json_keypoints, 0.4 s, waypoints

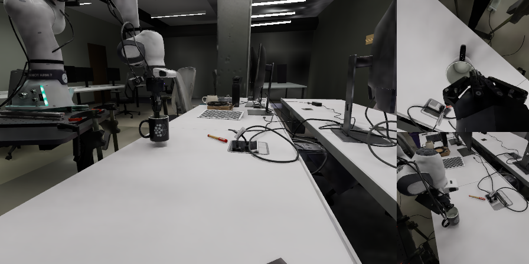R 406 9 110, 0 0 -100, -31 95 0, 6. Camera 507 -928 288, 8 96 -25, 100 -8 -1
{"arm": {"points": [405.9, 8.7, 230.3, 409.5, -3.8, 110.3, 401.5, 21.0, 110.3]}}

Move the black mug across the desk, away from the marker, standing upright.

{"arm": {"points": [417.5, 103.0, 275.2, 424.5, 95.5, 155.3, 410.2, 109.6, 155.2]}}
